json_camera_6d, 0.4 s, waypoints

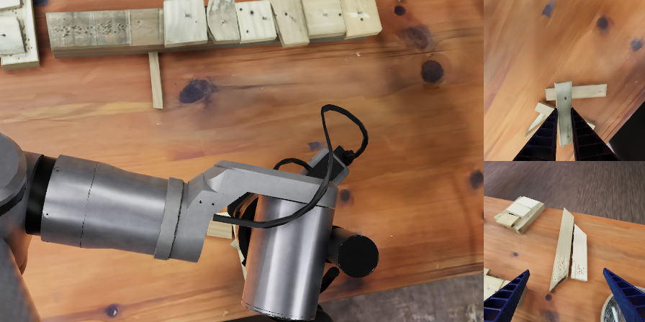R 309 -305 771, -42 -63 65, 90 -39 20, 103. L 29 79 809, -1 1 100, 69 72 0, 20. Camera 844, 16 -15 -98
{"right": {"position": [0.309, -0.305, 0.771], "rotation": [-0.127, -0.669, -0.732, 0.897, -0.393, 0.204], "gripper": 0.103}, "left": {"position": [0.029, 0.079, 0.809], "rotation": [0.722, -0.692, 0.013, 0.692, 0.722, 0.004], "gripper": 0.020}}

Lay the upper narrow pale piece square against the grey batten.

{"right": {"position": [0.309, -0.305, 0.771], "rotation": [-0.127, -0.669, -0.732, 0.897, -0.393, 0.204], "gripper": 0.103}, "left": {"position": [-0.050, -0.026, 0.814], "rotation": [0.376, -0.926, -0.040, 0.922, 0.370, 0.111], "gripper": 0.000}}
